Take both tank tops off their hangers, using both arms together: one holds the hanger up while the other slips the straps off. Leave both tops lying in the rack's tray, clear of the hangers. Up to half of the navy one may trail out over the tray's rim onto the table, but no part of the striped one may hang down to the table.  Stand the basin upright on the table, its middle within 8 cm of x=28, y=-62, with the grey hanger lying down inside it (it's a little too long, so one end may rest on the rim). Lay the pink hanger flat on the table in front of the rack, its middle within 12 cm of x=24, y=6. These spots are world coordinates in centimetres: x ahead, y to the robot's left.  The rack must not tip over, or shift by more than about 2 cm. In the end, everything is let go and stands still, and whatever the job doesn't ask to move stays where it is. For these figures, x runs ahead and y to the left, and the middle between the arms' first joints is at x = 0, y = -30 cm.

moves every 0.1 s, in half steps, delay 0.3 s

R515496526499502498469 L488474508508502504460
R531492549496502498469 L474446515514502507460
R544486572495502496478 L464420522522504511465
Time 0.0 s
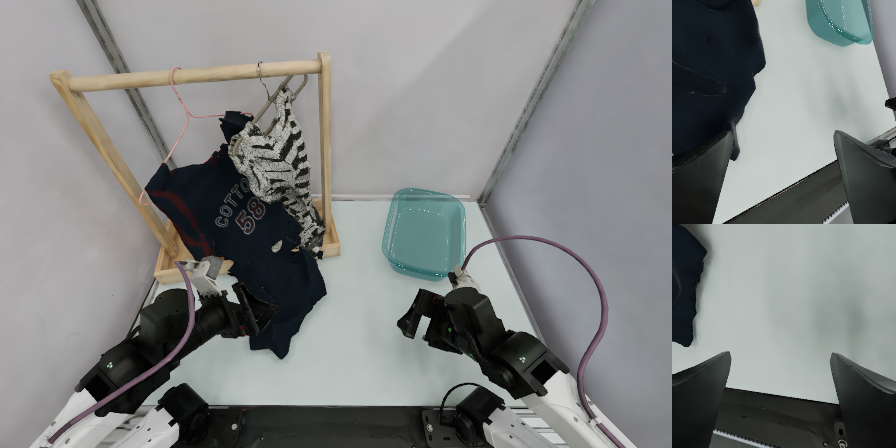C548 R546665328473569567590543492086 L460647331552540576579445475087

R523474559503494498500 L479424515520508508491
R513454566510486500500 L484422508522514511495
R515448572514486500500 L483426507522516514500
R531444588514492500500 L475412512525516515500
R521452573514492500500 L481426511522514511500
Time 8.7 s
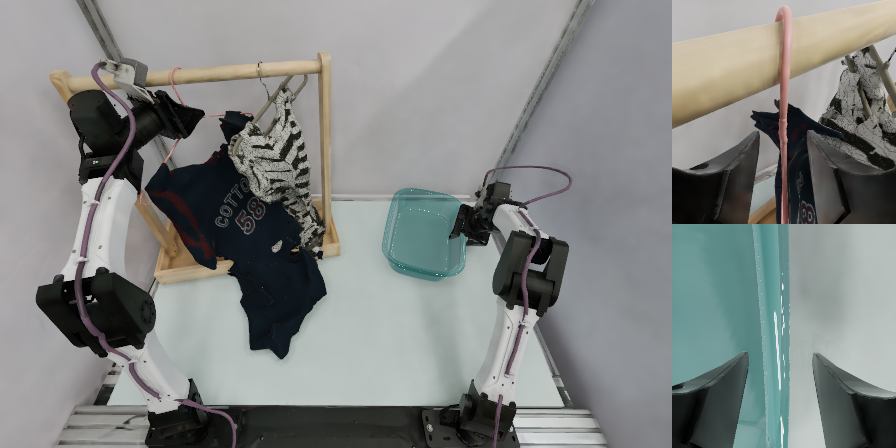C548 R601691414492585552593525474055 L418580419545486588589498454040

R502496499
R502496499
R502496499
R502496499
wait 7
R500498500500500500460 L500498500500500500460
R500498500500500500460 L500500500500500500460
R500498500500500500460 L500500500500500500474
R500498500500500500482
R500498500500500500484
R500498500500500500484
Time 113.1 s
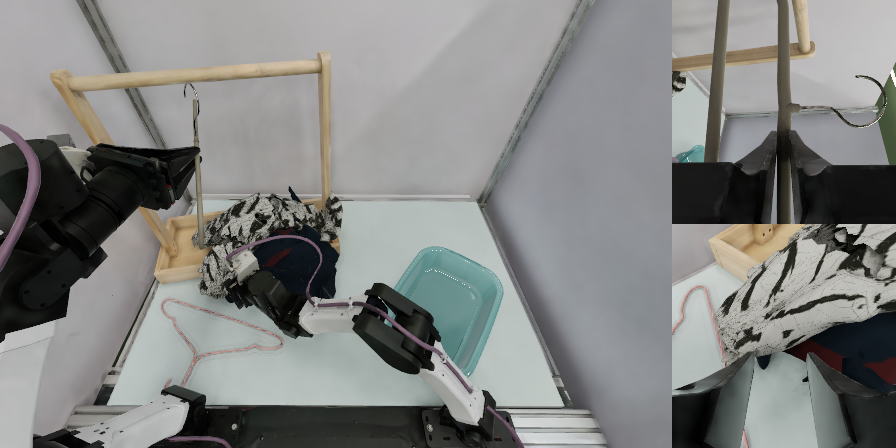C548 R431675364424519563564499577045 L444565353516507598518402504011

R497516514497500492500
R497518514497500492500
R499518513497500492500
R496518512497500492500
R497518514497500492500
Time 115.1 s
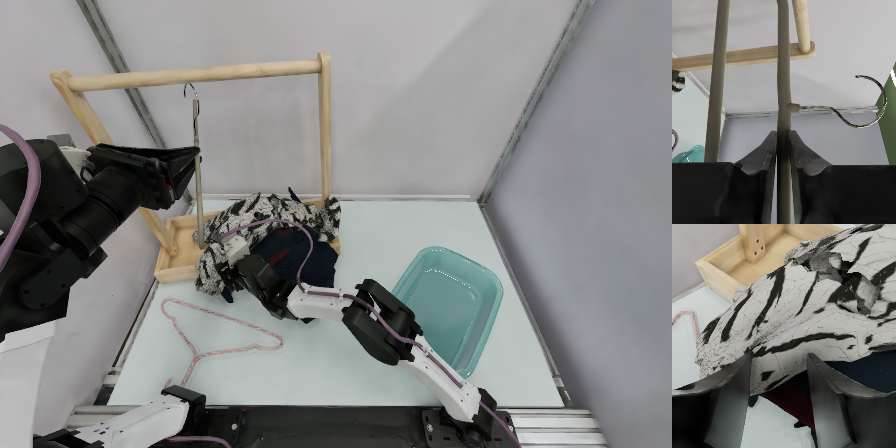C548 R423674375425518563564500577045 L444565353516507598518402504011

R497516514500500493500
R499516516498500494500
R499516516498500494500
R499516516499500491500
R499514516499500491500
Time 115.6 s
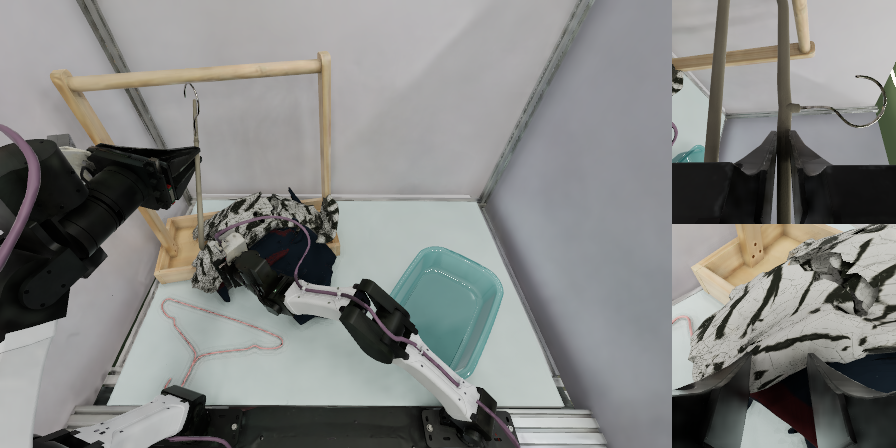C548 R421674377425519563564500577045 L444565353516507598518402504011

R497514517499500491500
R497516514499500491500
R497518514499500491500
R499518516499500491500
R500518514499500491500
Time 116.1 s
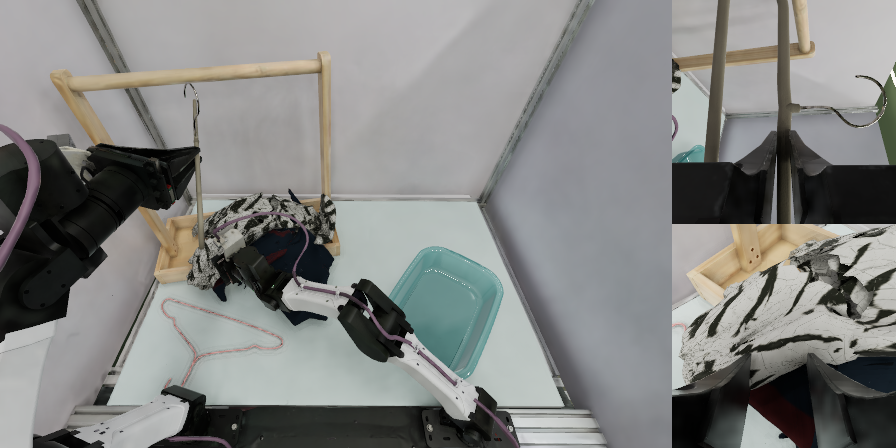C548 R419674381425518563564501577045 L444565353516507598518402504011

R499518516499500491500
R500518517499500491500
R499518516499500491500
R500518517499500491500
R499516516499500491500
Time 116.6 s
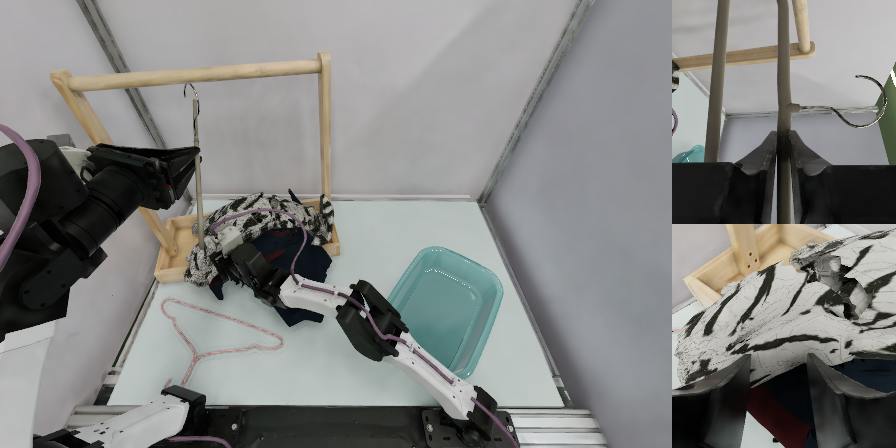C548 R417674383425518563564501577045 L444565353516507598518402504011

R500516514499500491500
R500516514499500491500
R499516516499500491500
R499516516499500491500
R503516512499500491500
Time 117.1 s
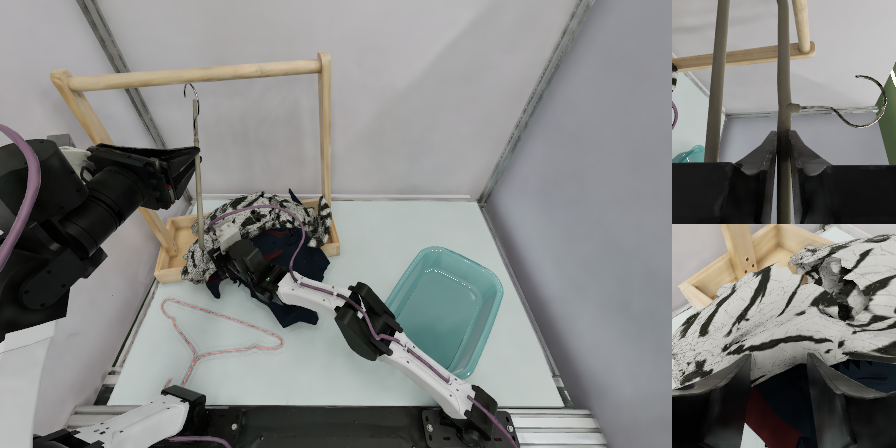C548 R415674386425518563564501577045 L444565353516507598518402504011

R507520507498500489500
R508520502498498489500
R507516500499498491500
R507516500500498493500
R507516500500500493500
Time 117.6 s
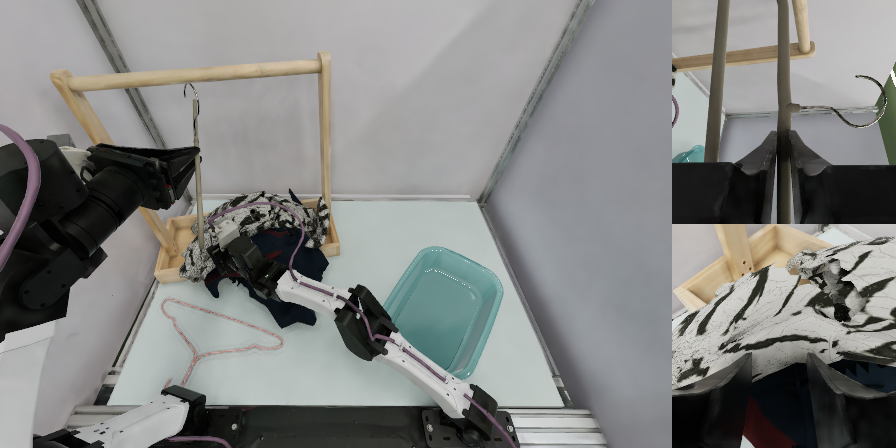C548 R414674388425519563564501576045 L444565353516507598518402504011

R507516500500500493500
R507514500500500493500
R504514499500500493500
R504508499
hold
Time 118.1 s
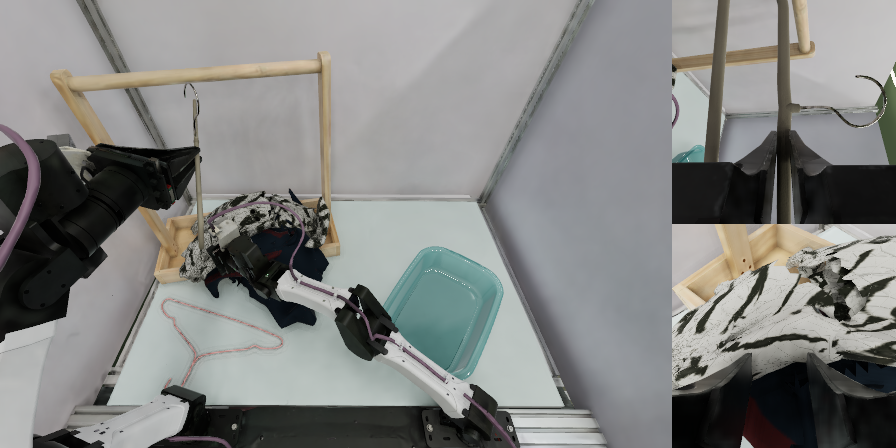C548 R414675388425520563564500577045 L444565353516507598518402504011

hold
R500494500
R499492503
R498492501
R498492501
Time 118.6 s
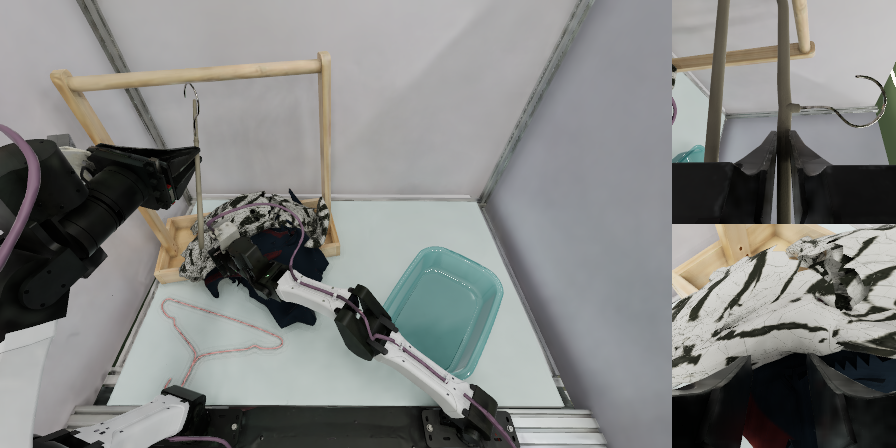C548 R415678388425523562564498577045 L444565353516507598518402504011

R498492501
R498492501
R498492501
R498492501
R498492501
R498492501
R498494501
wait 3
R522494483 L509506506499502503490
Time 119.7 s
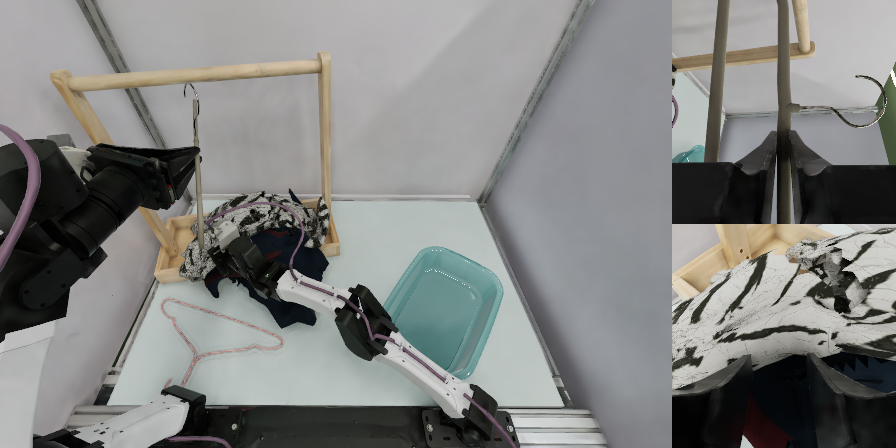C548 R415677388425522562564498577045 L444565353516507598518402504011

R546488464 L515510511499504506490
R548484460 L515510511500504507490
R555450460503502508500 L519512514500506510490
R556438462505504511500 L520514515501506512490
R562446460504504509500 L521518517498506511490
R566426462505504511500 L524518517499506513490
R568416465506506513500 L524522517499504513490
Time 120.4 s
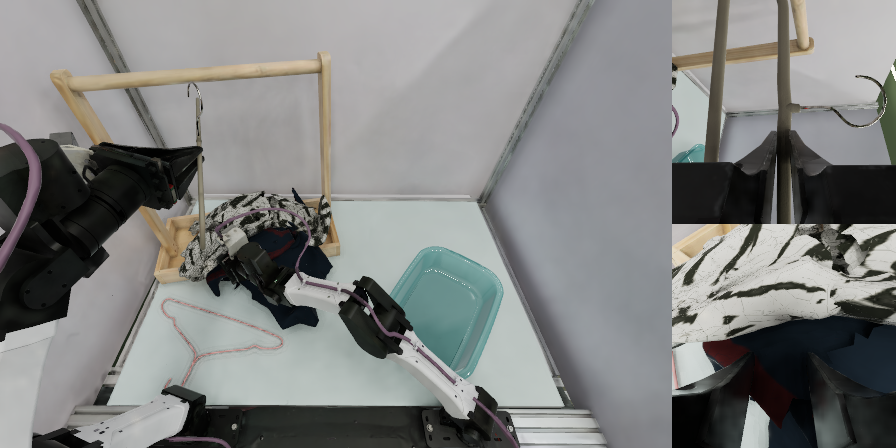C548 R425680381426527561563498578045 L446565353518506598520402503011

R573422465506506513500 L521520517499504513490
R578424469506508513500 L520520515501504512490
R580430472505510511500 L517518515501504512490
R586436473504510509500 L521520517501506512490
R565448482503508508500 L517518515500504510490
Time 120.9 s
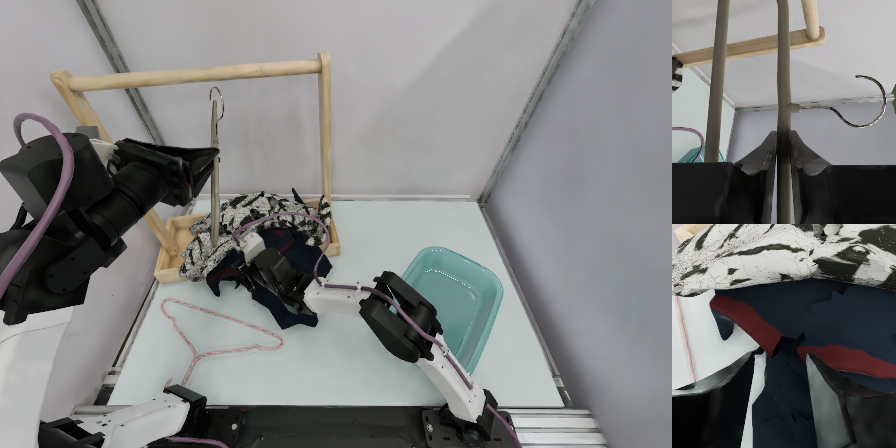C548 R438673373426527562564498577045 L450568357521509597526403503011

R567450481503508508500 L517520515500504510490
R570452479503508508500 L520520515498504511490
R585460469501510504500 L523522516498506511490
R568462475502508506500 L519520514500504510490
R567454478502510506500 L518518512500504510490
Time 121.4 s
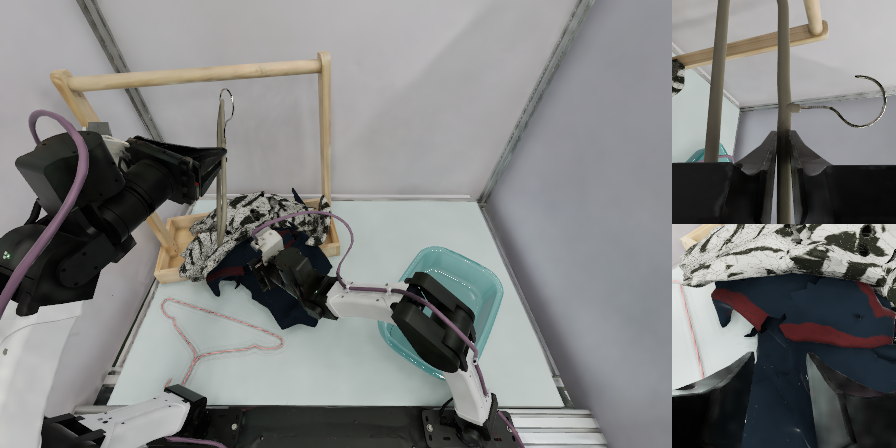C548 R451665369427525564566497575045 L452569358523509597530405502011

R575462478499510506500 L520516511500504510490
R590472472497510502500 L521518513501506512490
R575478478497510502500 L518518512500504510490
R575478478497510502494 L522520511501504512490
R578486476496510501494 L531522510499506513490
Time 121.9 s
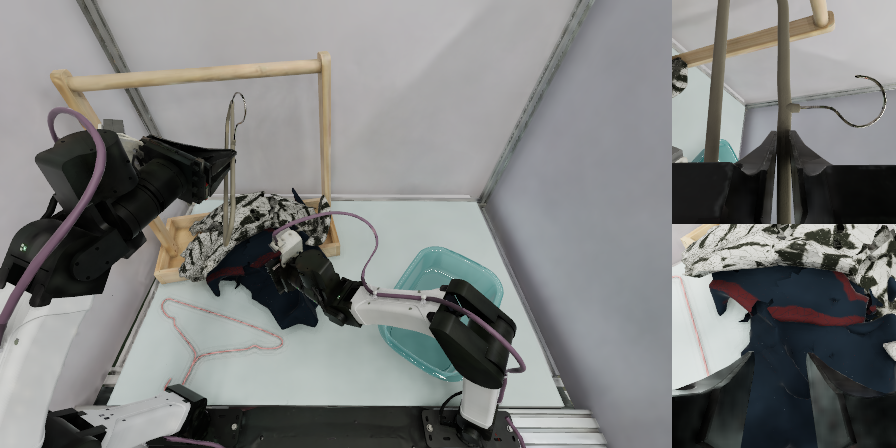C548 R464658364429523567568498573045 L455571361525511596534406502011

R593496470492512496500 L538528513499508516490
R576496477493512497500 L529526514499506513490
R576490480496512498500 L533528514500506514490
R580498479493512497500 L538528510501506516490
R598508477490514492500 L551530511501508519490
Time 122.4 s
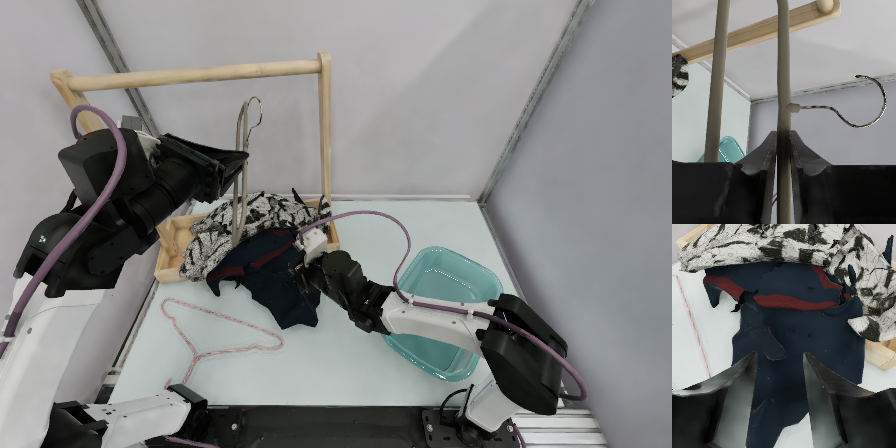C548 R477650361432521570571498570040 L460574362529513595539408501011

R580508482491514494500 L540530512500506517490
R579502480492514496500 L543534514498504518490
R580510479491514494500 L547534512499506520490
R596518478489516491500 L562536509500508522490
R578518483490514492500 L547528509501506519490
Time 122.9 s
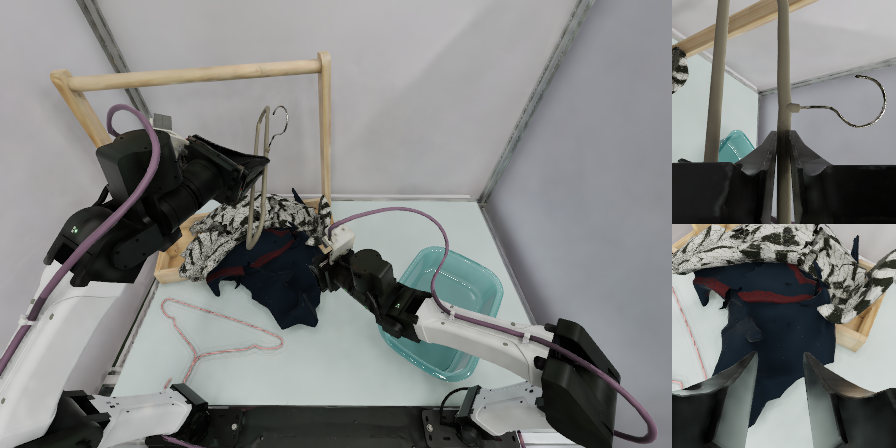C548 R489642358435518574575499566040 L468577363532515594546411498011

R578514483491514494500 L547528509502506521490
R580522482488514493500 L549524508504506519490
R595524479486518490500 L562524506505510521490
R575524483487514492500 L549516505504508517490
R574522481488514493500 L549514505505508518490
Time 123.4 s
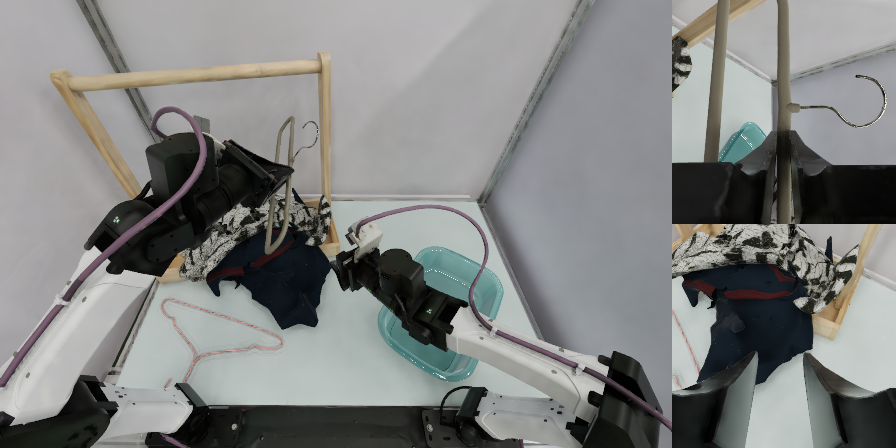C548 R503638356441519578579499561040 L479584365536520591556417497011

R578530483486516493500 L550510502507506517490
R591530484484520491500 L563510500506510520490
R571528483486516493500 L549508501506508515490
R571530483486518493500 L547516502505508518490
R573534486483520492500 L546524500505506521490
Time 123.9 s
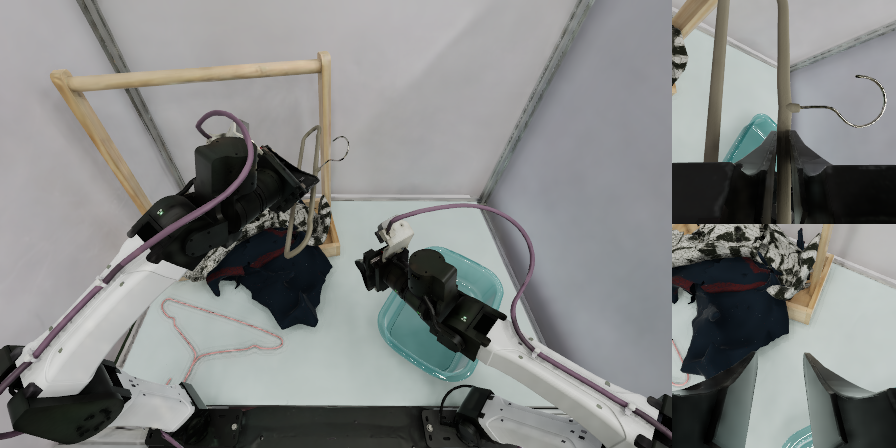C548 R519633354449520583585499553040 L491589366540525588564424492011

R591528488483526492500 L560524495506510523490
R574522491487522495500 L548520496504508517490
R573514489488522496500 L545528496504508519490
R574512491488524496500 L544530494504508519490
R592506493487530499500 L555534489506510523490
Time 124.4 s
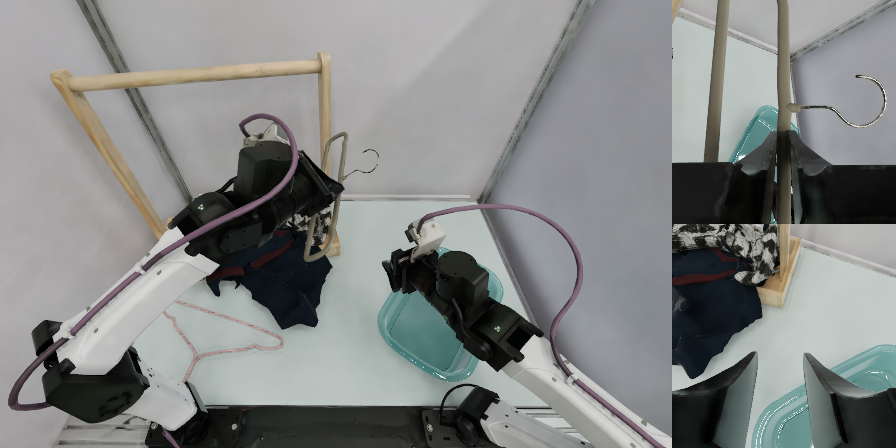C548 R532633353458524588590499543040 L501594366543528586571430488011

R569504491490524500500 L546528490504508519490
R570504489490524500500 L545534488504508519490
R569510487487524499500 L546534486504508519490
R585510490487530499500 L552542481504510524490
R565508489488522501500 L543534485505508518490
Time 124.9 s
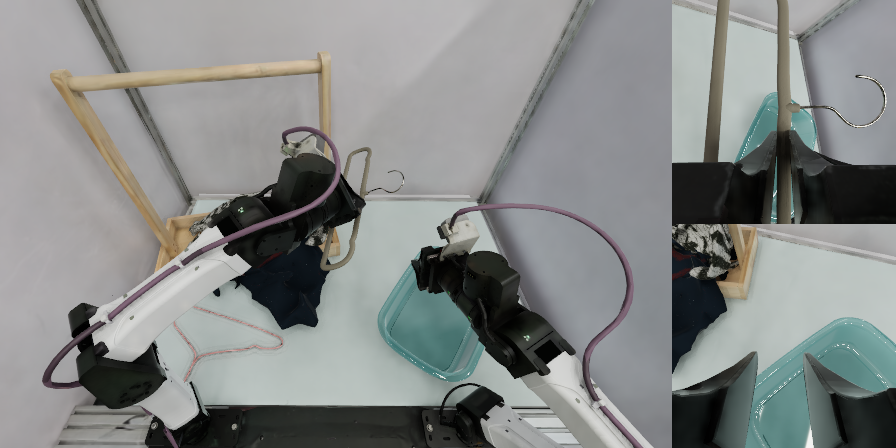C548 R548631352474528592596499528040 L512603365545534582578440482011

R559508487489520502500 L542542483504510519490
R556510483488520501500 L542544483505510521490
R571508480488526501500 L551554479504510524490
R556508483491520501500 L545550481503508522490
R552506481491520501500 L547552480503510522490
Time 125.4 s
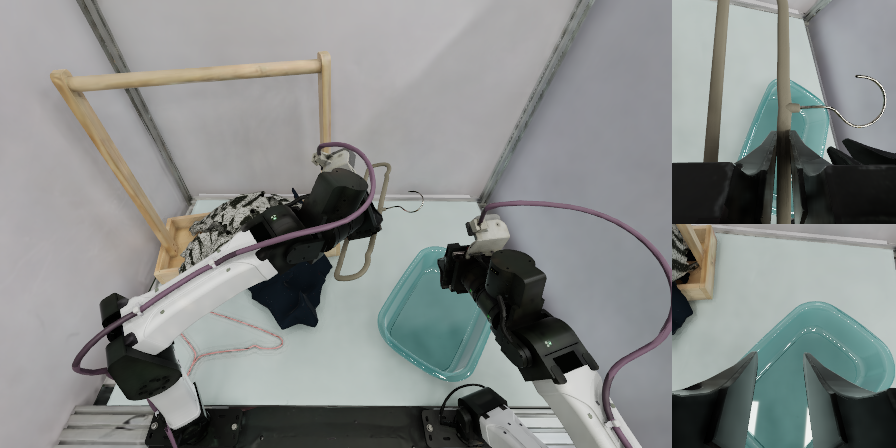C548 R562630351490531595599499511040 L521610362547538580582447477011

R553510478489520502500 L543546481505510521490
R565508475489524502500 L549546479506510523490
R550508481491518501500 L541536482505508518490
R545512477489518502500 L543542481504508519490
R545512474489518502500 L541546479503508522490
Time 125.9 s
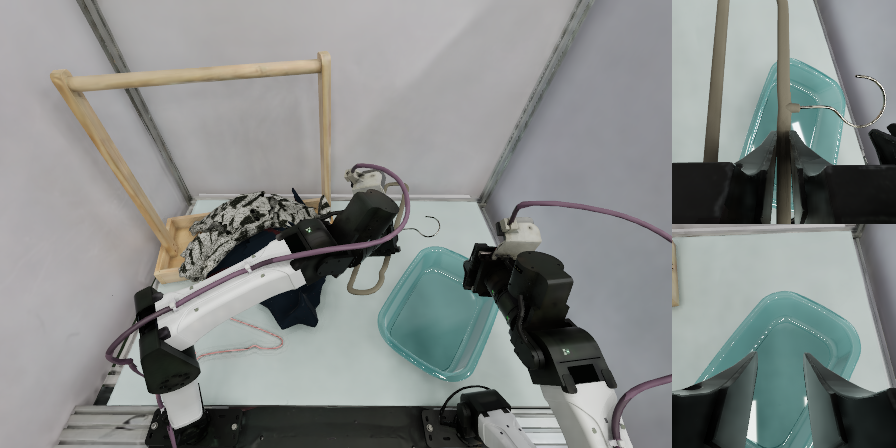C548 R576629347508533594600499492040 L531621358548545576586458471011

R559510469489524502500 L549550479504510524490
R548508475491518501500 L536546478503508522490
R542510476491516501500 L532558476502510528490
R542510473491516501500 L530562477502510528490
R556510469491524501500 L539562476503510529490
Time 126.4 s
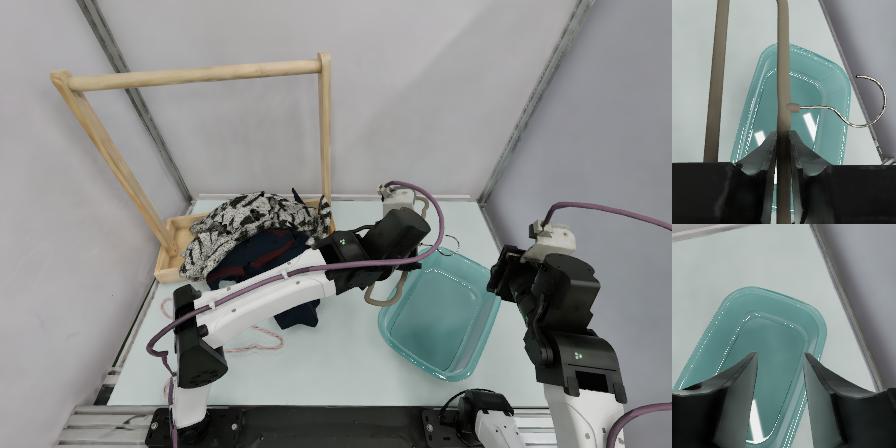C548 R589628343525536590596500473040 L542630355549548573587466464011

R542508476492518503500 L526554478502508525490
R540508477492516503500 L522562475502508528490
R546510476492518503500 L517566476502510528490
R561510473489524502500 L524568479502510528490
R543512481489516502500 L526582475501512530490
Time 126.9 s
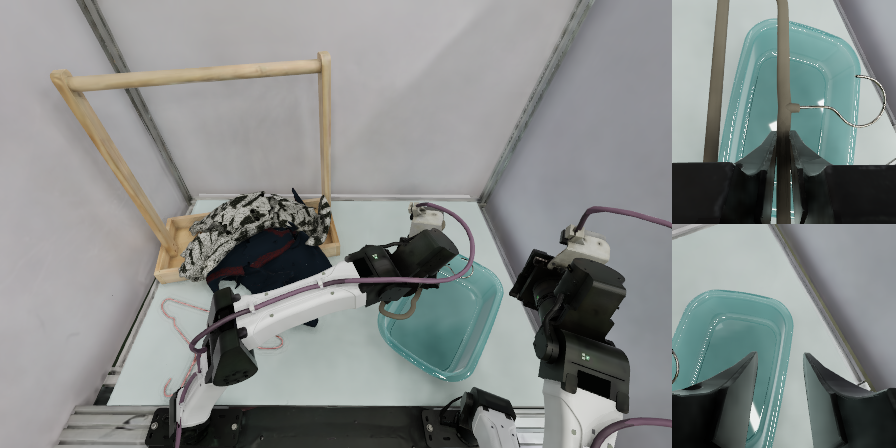C548 R600628337540539583590500457040 L552643351548555569587478457011

R514512495492502503500 L524592471503512532490
R496514505495494503500 L517590472501510530490
R492512506497494502500 L511588473503510529490
R493510505497494502500 L509584477504510527490
R493512505497494502500 L505578479504510524490
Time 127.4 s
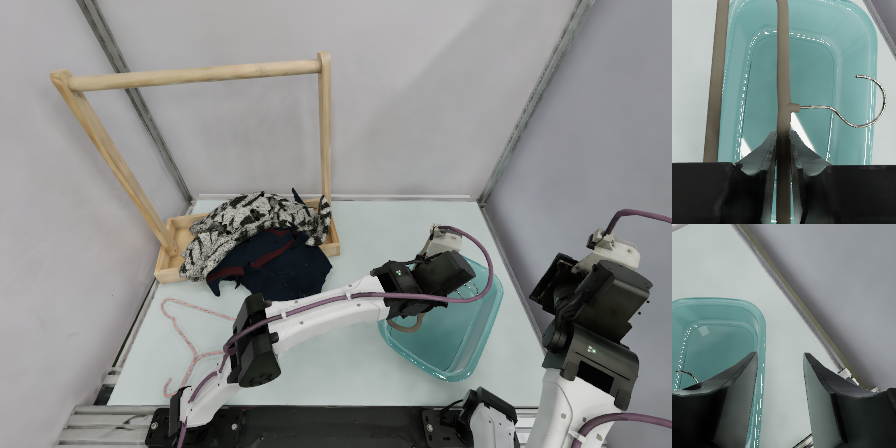C548 R608628333550541576584499445040 L559658347546561565586489450011

R497510502 L506582481504508524490
R497510502 L506586481503508522490
R498510501 L503582483505506521490
R500508500 L501570484504506517490
R503508501 L499556488505504514490
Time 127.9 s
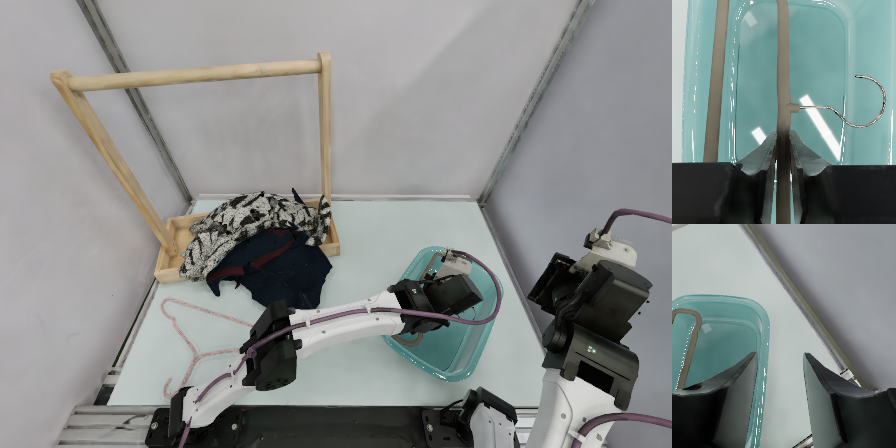C548 R607628333548541577585500448040 L562672344542566562583499445011

R503508501 L496550491505504514490
R502506499 L494552492505504514490
R502506499 L492550491503502515490
R502504499 L489544491502502513490
R500504500 L487540492502500511490
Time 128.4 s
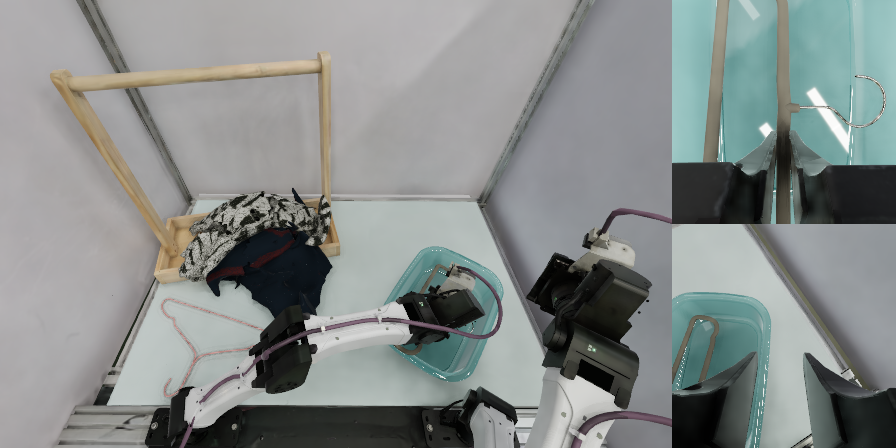C548 R607628333547542577585500448040 L564681342542567561581502442011

L488536493504500509490
L488536493504500509490
L488530493504500509490
L488524493503500508490
L486524493502500511490
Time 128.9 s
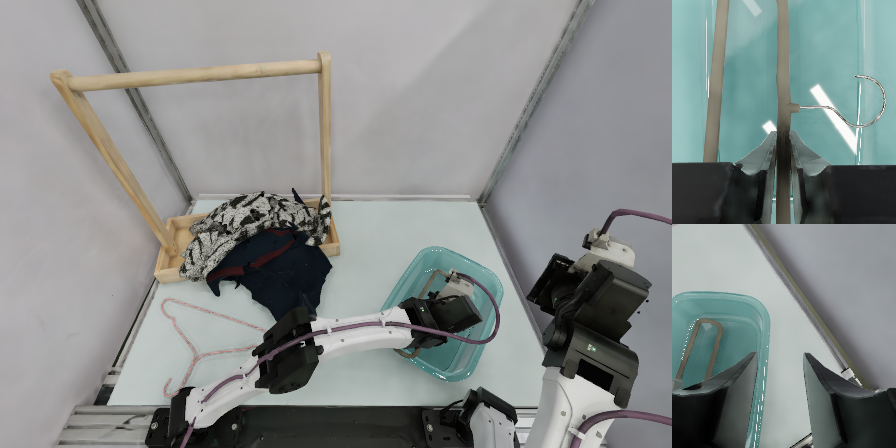C548 R607629333548543577585500448040 L564686342541568561581504441011

L486524493502500511490
L486520493502500511490
L486520493502500511490
L486520493502500511490
L487516495501500509490
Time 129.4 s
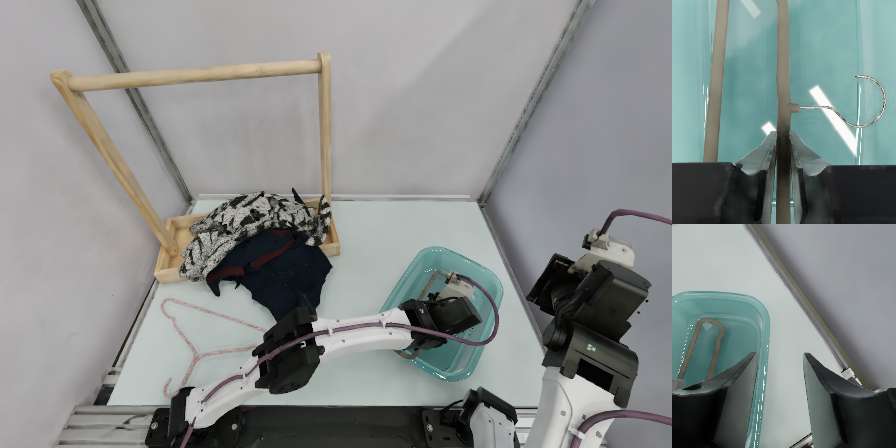C548 R607629333547543577585500448040 L565687342541568561581504441011

L489512498500500507490
L491512497
L491512497
L491512497
L492512498
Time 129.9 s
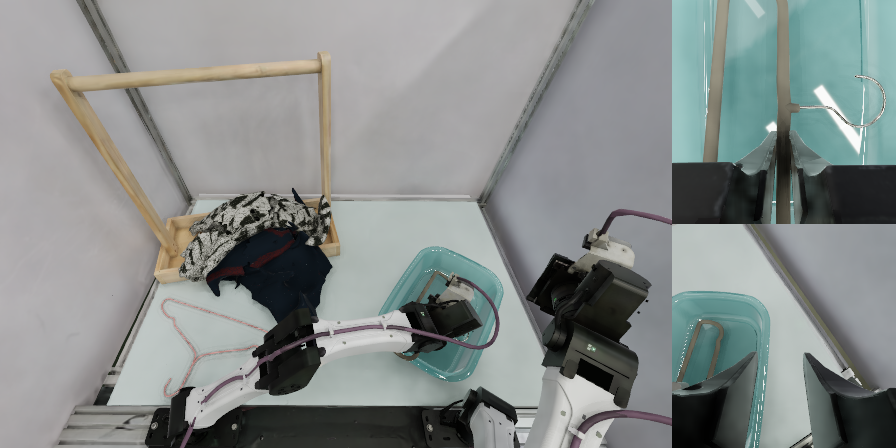C548 R607629333547543577585500448040 L564688341540568562581506441011

L492512498
L492510498
L494508499
L496506498
L499504498
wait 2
L500502500500500500518
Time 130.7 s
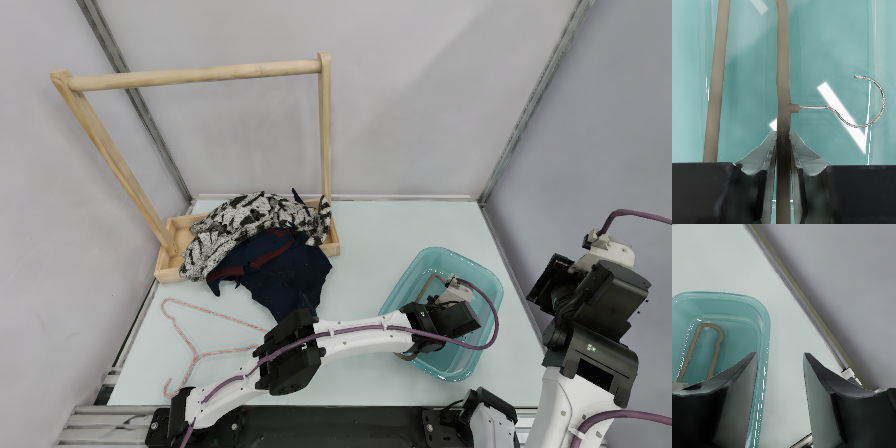C548 R607629333547543577585500448040 L563689341538569562580508441011

L500502500500500500518
L500502500500500500516
L506492501
L511478502502500492500
L514474503502500489500
L514474503502500489500
L512476504502498492500
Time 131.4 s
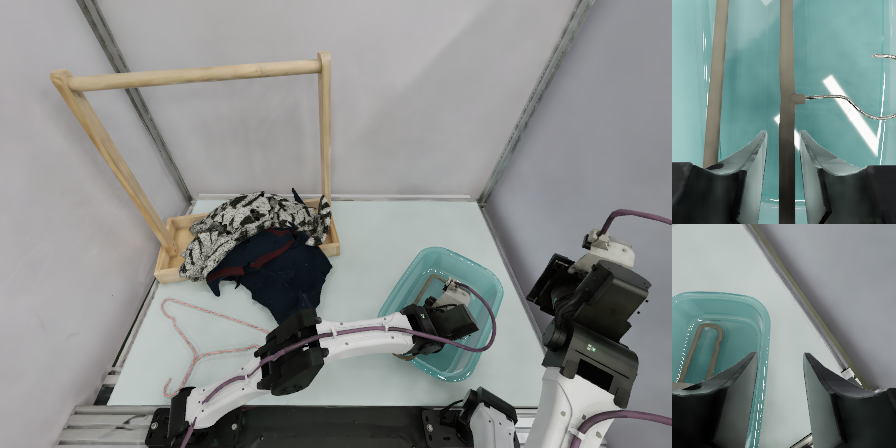C548 R607629333547543577585500448040 L561693341535571561580511441027

L511474502502500492500
L511446502502500492500
L510418500502500492500
L494388499502500492500
L475372495
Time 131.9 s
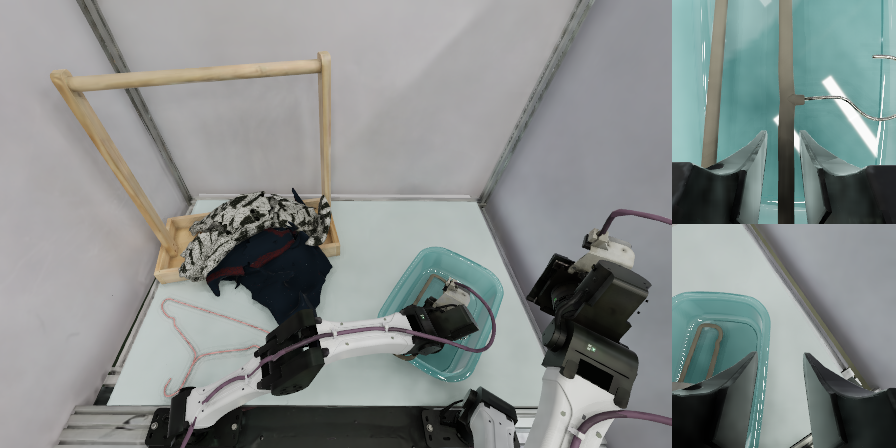C548 R607629333547543577585500448040 L561693341536571561580510441027

L447370490
L433364487
L413370487
L398382485497500507500
L386394486497500509500
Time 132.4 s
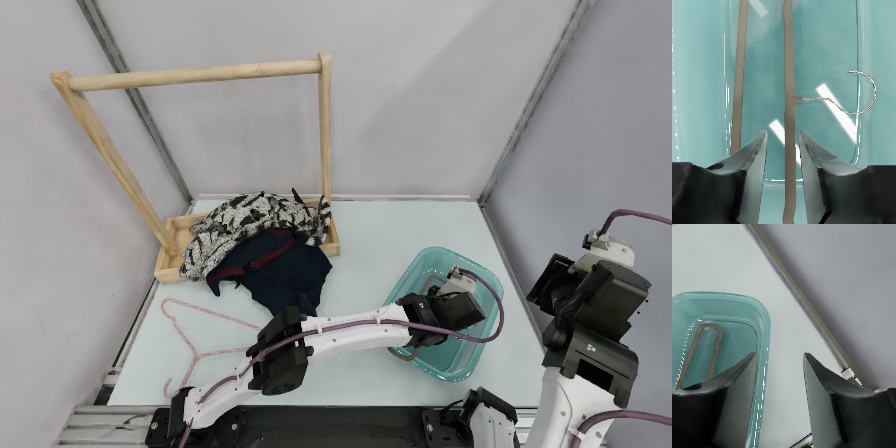C548 R607629333547543577585500448040 L560672340540567562581506441027

L386398486497500509500
L414436491495500511500
L443472498495500511500
L468508503495500513500
L479526505495500513500
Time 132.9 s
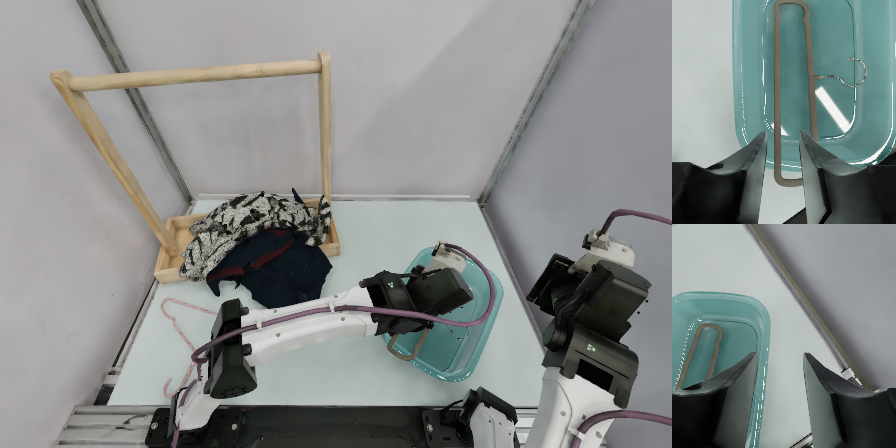C548 R607629333547543577585500448040 L546649336542566563580505441027

L483524504495500511500
L486520505494500509500
L489520505496500508500
L492518503497500507500
L498514501
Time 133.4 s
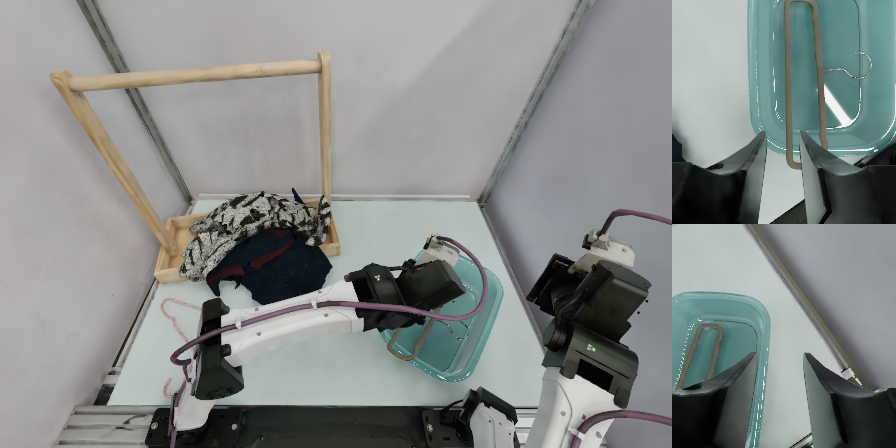C548 R607629333547543577585500448040 L541646336541566563580506441027

L502512499
L502510499
L502508499
L502508499
L504504499
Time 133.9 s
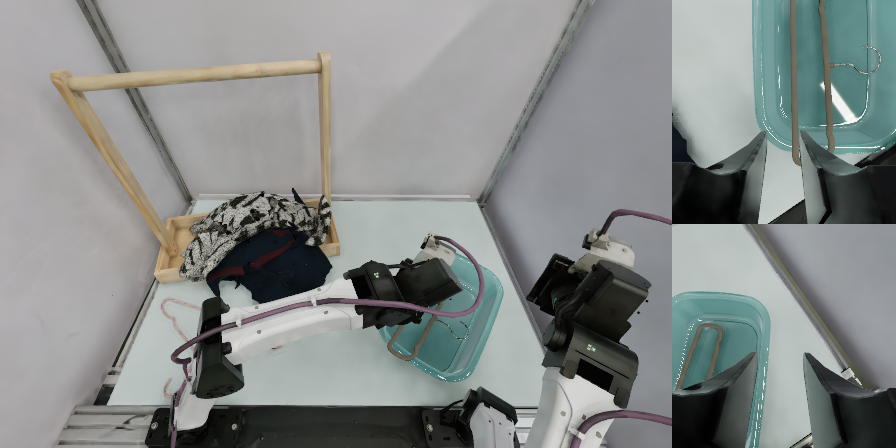C548 R607629333547543577585500448040 L540647336539568562580507441027

hold
L504498499
L503494501
L503492501
L503492501
